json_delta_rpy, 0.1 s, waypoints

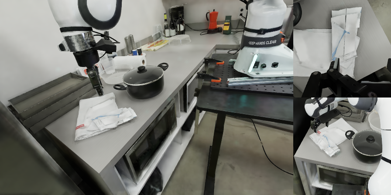R 529 389 200, 0 0 -100, -72 69 0, 84. Camera 112 721 459, 45 -70 -55, -88 -43 -17

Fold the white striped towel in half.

{"arm": {"position": {"x": 1.6, "y": 2.3, "z": -1.7}, "rotation": {"roll": -0.3, "pitch": 0.0, "yaw": 0.0}, "grip": 1.00}}
